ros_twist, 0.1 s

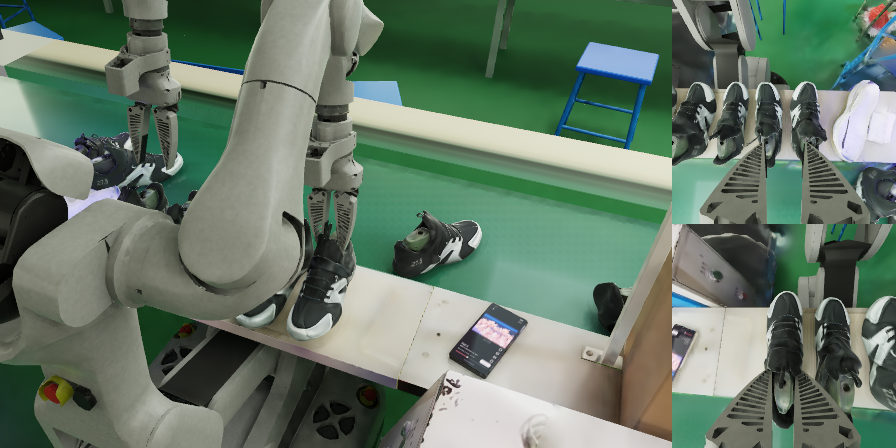R 426 -147 113, -25 -10 -96, -4 99 -10, 31. L 434 235 203, -22 0 -98, -1 100 0, 57. Camera -315 -463 833, 71 30 -64, 38 -92 0

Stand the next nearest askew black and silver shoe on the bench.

right_twist: {linear: {x: 0.002, y: -0.011, z: -0.012}, angular: {x: 0.01, y: -0.01, z: 0.05}}
right_gripper: {position: 0.012}
left_twist: {linear: {x: 0.000, y: 0.000, z: 0.000}, angular: {x: 0.00, y: 0.00, z: 0.00}}
left_gripper: {position: 0.059}
